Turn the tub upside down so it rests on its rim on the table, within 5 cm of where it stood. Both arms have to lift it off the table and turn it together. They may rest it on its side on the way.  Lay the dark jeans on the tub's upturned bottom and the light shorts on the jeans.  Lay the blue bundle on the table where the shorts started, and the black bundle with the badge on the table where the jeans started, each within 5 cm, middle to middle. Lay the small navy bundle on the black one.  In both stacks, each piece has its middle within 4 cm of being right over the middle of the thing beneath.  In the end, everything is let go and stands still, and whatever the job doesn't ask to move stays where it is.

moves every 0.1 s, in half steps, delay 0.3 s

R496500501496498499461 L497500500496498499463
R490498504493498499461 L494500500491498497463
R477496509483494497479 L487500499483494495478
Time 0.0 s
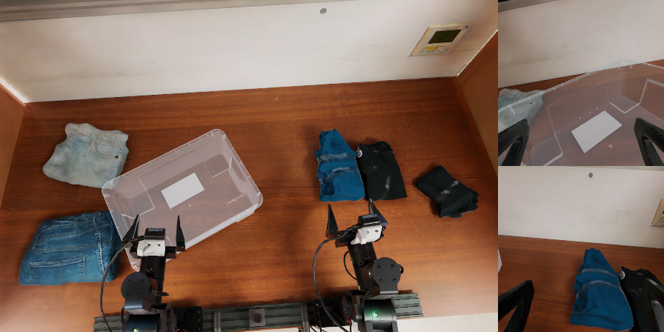C567 R557689304487507599599492513096 L437692295497511599599515501096

R466484514477490495500 L480490497477490492495
R459466522474490492500 L475476497473486488500
R452458529473490490500 L469472497469484483500
R447460534469492489500 L467474499464482482500
R445462539469492489500 L470474499466482481500
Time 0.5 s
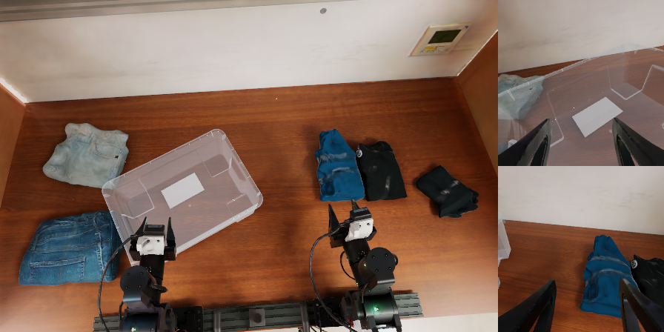C567 R552694305481522596598494520056 L436696295494525597599514502056

R442460544472494489500 L473476502467484482500
R440462547473496490500 L473476505467484482500
R434464547474498492500 L473478505467484482500
R431466547474498492500 L472478506467482482500
R430468546476498493500 L472478506467482482500
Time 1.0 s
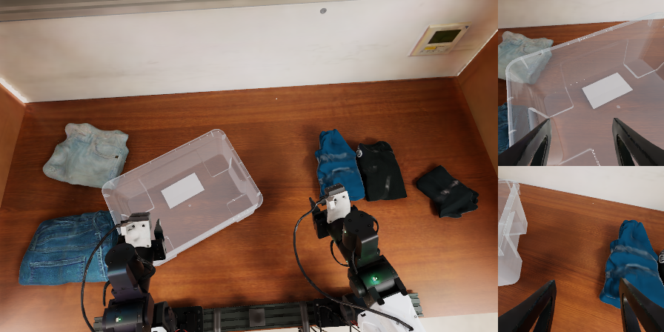C567 R539693310475551582594492534056 L429697292486555582599506512056

R428468547477500495500 L470478507467482482500
R426470547479500496500 L468476507467482482500
R423476547477498495500 L468478507469482483500
R420480547477498495500 L468478510469482483500
R417480547479498496500 L468482510469482483500
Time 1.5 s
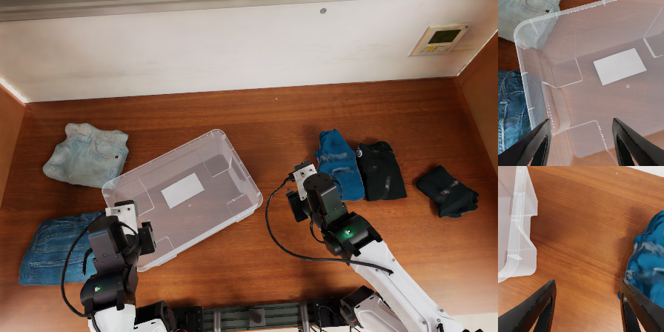C567 R525695317478575563591493541056 L423697290485580558597501523056

R416484546480498497500 L465482510469480483500
R413486543480496497500 L463488509467480485500
R414490539479496499500 L463486509469480486500
R420492536483496500500 L465490510472482489500
R431492530489496503500 L470492510480484492500
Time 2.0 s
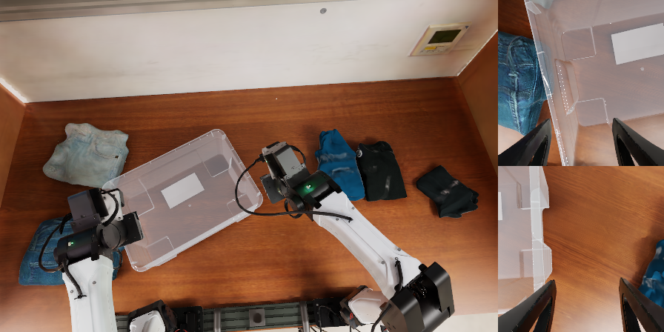C567 R511696324484589544589494545056 L417697289491596528594498534056

R441492523490496504500 L472492509483486495500
R448492519492498503500 L475492506486488497500
R452492517493498504500 L475494509487490499500
R455494515494498503500 L477496506489490500500
R461494512496498504500 L477494506492490500500
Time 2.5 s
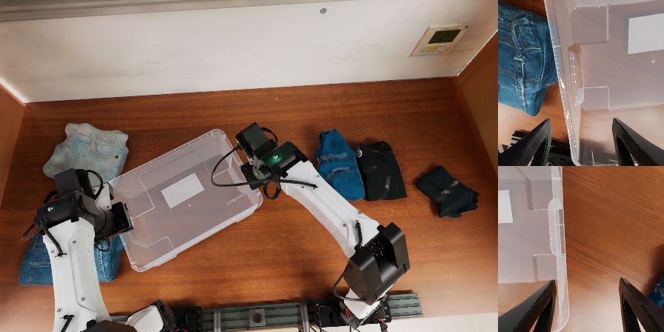C567 R501698328488594531588496548056 L413697289499600508591497542056

R466492512 L480494506493492501500
R469494509499498504500 L480494506493492501500
R469494509497498503500 L482496504493492501500
R465496510494498503500 L479496504493492501500
R469498509 L482496504493492501500
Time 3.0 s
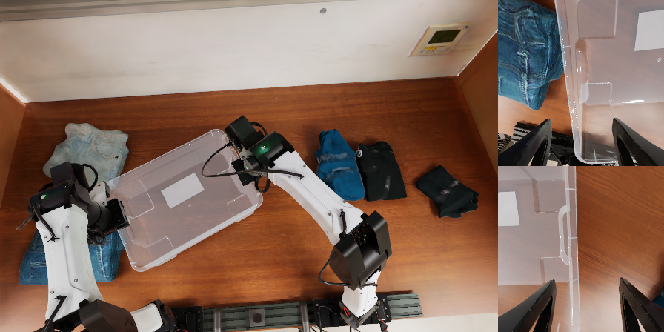C567 R496698330488596526587498549056 L411697289502600500589498545056

R473496507 L483494506497494503500
R479492504 L486494506499494504500
R479490504 L486494506500494503500
R479492504 L486494506500496503500
R480492506 L486494506
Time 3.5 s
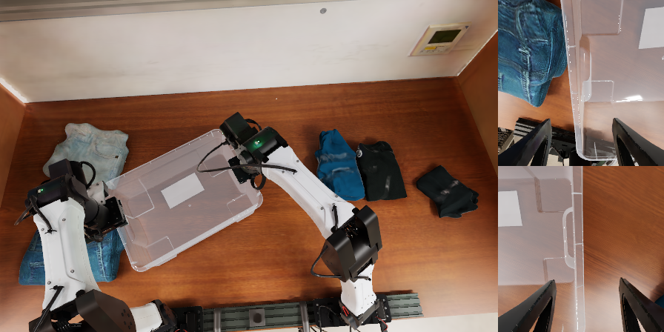C567 R494699331489597522587499549056 L410698289504600496589499546056

R484494504 L490496504
R493498501 L494498503
hold
hold
hold
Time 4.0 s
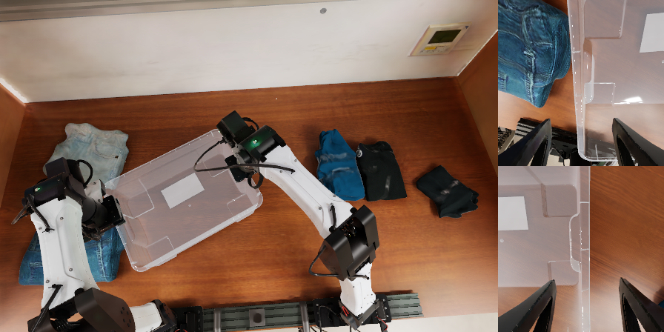C567 R492698331487596523587500549056 L408697289503600496588500548056

hold
R497510503497500497500 L501510499496500499500
R497518506493500496500 L501520499493500496500
R496536507486500492500 L501536496487500493500
R494542509484500490500 L503544494483500492500
R496540513486500492500 L504546493482500490500
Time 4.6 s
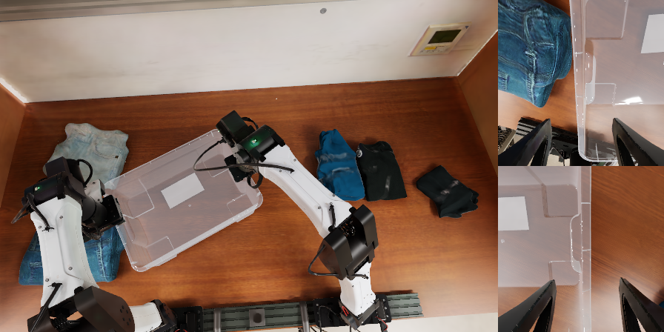C567 R491699332488597521587500549056 L408698289503600494588500548056

R497530511489500494500 L506540491486500492500
R500520511491500497500 L506534491487500493500
R502516510494500497500 L506530491489500494500
R504516510494500497500 L506530491489500494500
R504516510494500497500 L506528491491500494500
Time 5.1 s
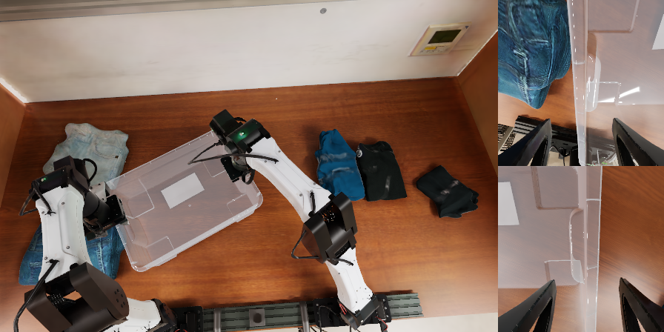C567 R489707333494599511587500550056 L408704290508599485588500548056

R504518510493500496500 L506528491491500494500
R504514510494500497500 L507526490491500494500
R506512508 L508524489491500494500
R507508507496500499500 L507520490493500496500
R509504506497500500460 L507518490494500497460
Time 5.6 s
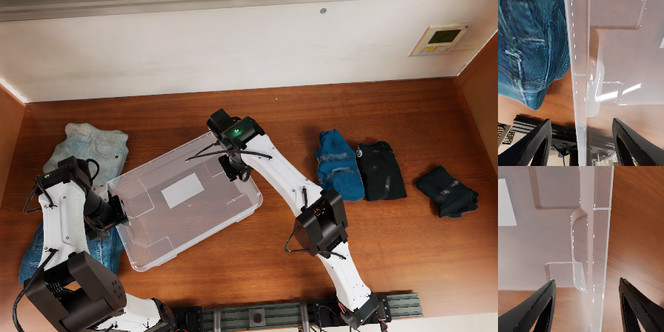C567 R488710333496600507587500550056 L408707289510597480587501548056

R507504507499500499460 L507516490497500497460
R510504507499500499465 L507514490497500497465
R507504504497500500483 L511514491497500494483
R503504503500498500487 L516514496499500493488
R504504504501498499487 L516514496497500494488
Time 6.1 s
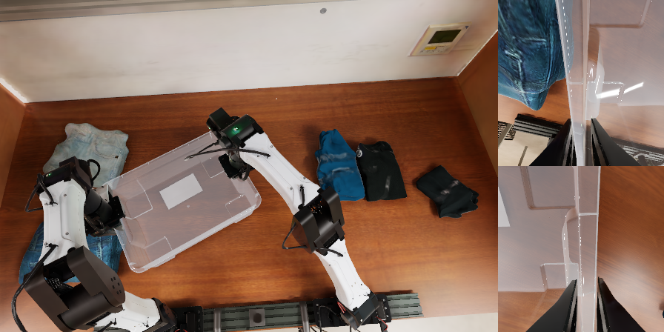C567 R489711334497600506587500549015 L407709289510597478587502549015

R507504501500498497487 L516514496497500494488
R506504500 L514512494497500494490
R506504500 L514512494497500494490
R506504500 L514514494497500494490
R506504500 L514514494497500494490
R506504500 L513512493497500494490
R506504500 L514512494497500494490
R506504500 L514514494497500494490
R506504500 L513514493497500494490
R506504500 L514512494497500494490
R506504500 L514512494497500494490
R506504500 L514514494497500494490
R504500499 L514508494497500494490
R504494499 L514504494497500494490
R504480499504498499490 L514488494501500496490
R506464500509500503490 L514474494507500499490
R510446496520500508490 L514456494517502505490
R514426489530502512490 L517436494528504511490
R517414486541504518490 L513426498541506518490
R520408486548508519490 L511430506548508522490
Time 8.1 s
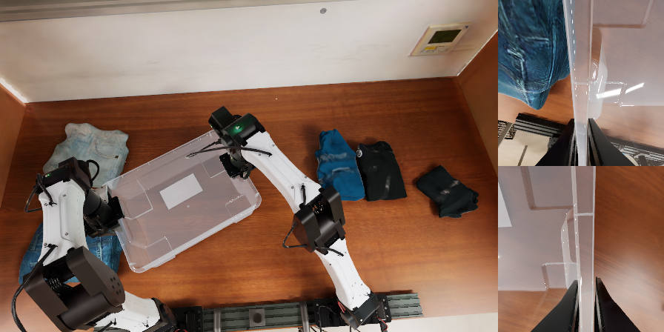C567 R489711334495600505587502549013 L407708288510597478587502549013

R524416481553512518490 L511442511550512524490
R525424477551514516490 L509454514548514525490
R524434476551516516490 L506460520548516525490
R522442474551518516490 L504464521547516524490
R521446473550518515490 L502468524547516524490
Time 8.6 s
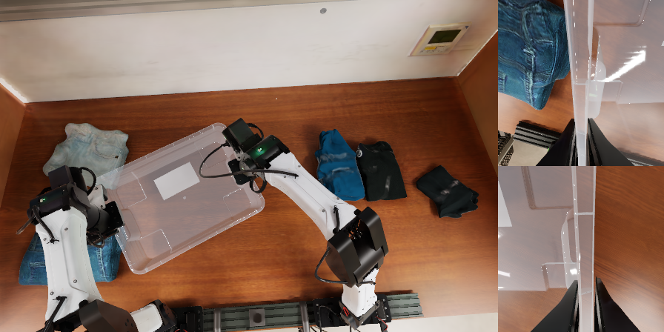C567 R492702331481594529588503547013 L409698287499600503589500546012

R520450474551518514490 L500472525548516522490
R517456474551518514490 L500476528548516522490
R514460474551518514490 L497478528548514522490
R510466473552518512490 L496482527550514521490
R508470474552516512490 L496486527551514519490
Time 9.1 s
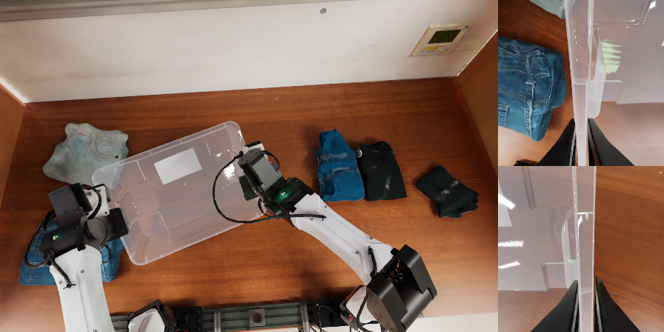C567 R497698327475577559593502537013 L410696292488593534593499536012

R505476474551514511490 L496490524550512518490
R505480477552514509490 L499494524548510516490
R503490480552512509490 L499504521550508515490
R498500482551510508490 L496514516550506512490
R494518483541506504490 L494530506540502511490
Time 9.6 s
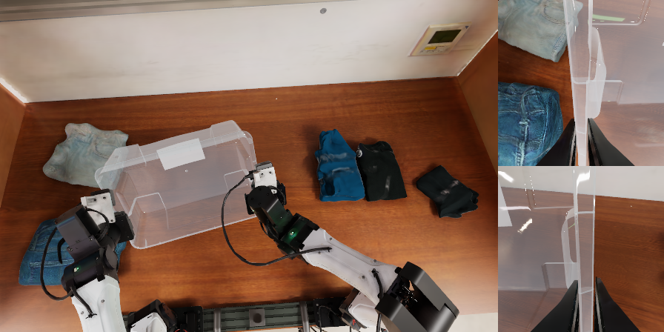C567 R500699324476550584596501527013 L410698298484575565597499525012

R491524486531504503490 L494534500531500508490
R490518490527502501490 L494526500524498507490
R486502494518500501490 L492510500517496505490
R486498497513500498490 L492506500511496506490
R486494497511500500490 L493504501510496504490
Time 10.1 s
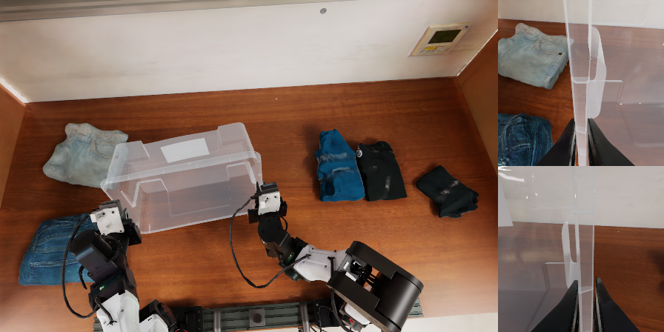C567 R502705322479518596598500521013 L410705302485549586598499518012

R486500497511500500490 L492508500510496504490
R484502496510500498490 L492510500509496503490
R484504496508500500490 L493512499506496503490
R487504496 L494512497503494503490
R487506496 L494516494501494501490
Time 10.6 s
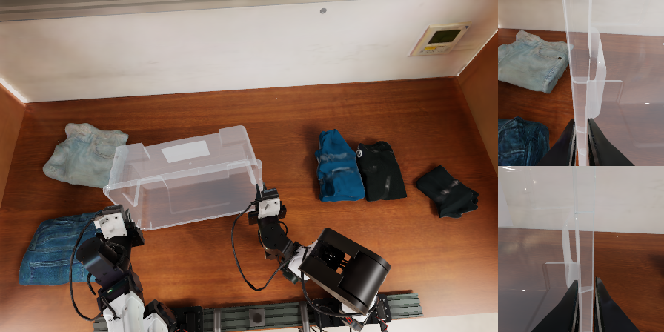C567 R502707322480511597598500520013 L410707303485542589598499517012

R486502497 L493514493500494500490
R486502494 L493510493499494501490
R484500496 L494508494499494501490
R486500497 L494508494499494501490
R486500497 L494508494499494501490
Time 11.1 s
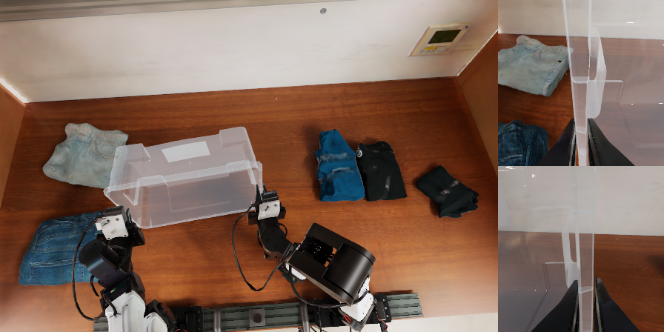C567 R502708322480509598598500520013 L410708303484539591599500517012

R484500496 L493506493499494501490
R486500497 L493506493499494501490
R486500497 L494508494499494501490
R486498497500496497535 L494508494497494500537
R486498497500496497535 L494506494499494501537
R486492500501496501525 L494504494499494501525
R489486503502498510500 L497500497
R493484493496498510500 L500490492497500500500
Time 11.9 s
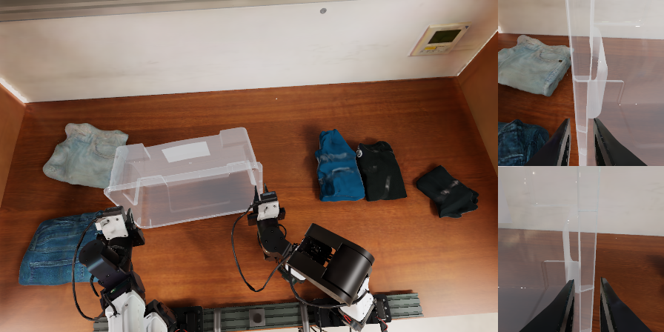C567 R502709321481510598598496519034 L410708303483540590598500518034

R496482484493498510500 L501484484494500500500
R505464466486498514510 L501464473489502500505
R516454449479500519510 L494442466486502503505
R529450453473502533528 L484422470489502503524
R536452469474506547524 L480418478492504503521
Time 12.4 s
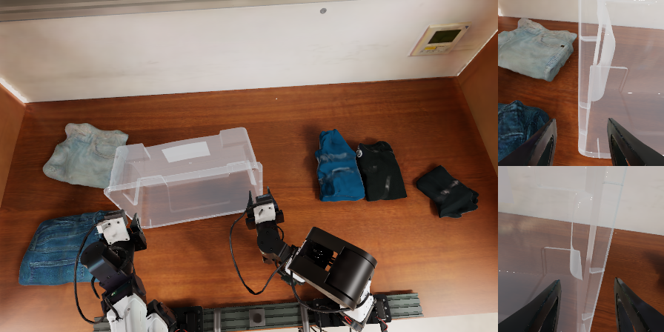C567 R501712319481517597597487521049 L410713298483549586597496522048

R542470488469508557512 L473432485491500494518
R541484501467506563500 L469446489491496489508
R538496510462508564500 L466454498490494482500
R528500511460506564500 L466460500491492477500
R514500514458506563500 L466458506493490476500
